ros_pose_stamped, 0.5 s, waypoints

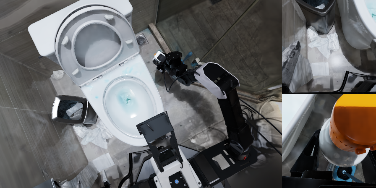R 536 -206 447, 78 15 -60, 38 -89 27, 49. L 137 321 569, 82 -1 -57, -2 -100 -1, 101. Camera 245 38 1352, 16 -8 -98, -43 -90 0
right_pose: {position: {x: 0.5357, y: -0.2063, z: 0.4471}, orientation: {x: 0.864, y: 0.235, z: 0.444, w: 0.033}}
right_gripper: {position: 0.0492}
left_pose: {position: {x: 0.1367, y: 0.3206, z: 0.5692}, orientation: {x: 0.886, y: -0.011, z: 0.463, w: 0.001}}
left_gripper: {position: 0.1010}

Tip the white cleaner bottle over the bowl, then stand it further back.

right_pose: {position: {x: 0.5650, y: -0.2163, z: 0.3687}, orientation: {x: 0.885, y: 0.146, z: 0.441, w: -0.024}}
right_gripper: {position: 0.0061}
left_pose: {position: {x: 0.1367, y: 0.3206, z: 0.5691}, orientation: {x: 0.887, y: -0.011, z: 0.463, w: 0.001}}
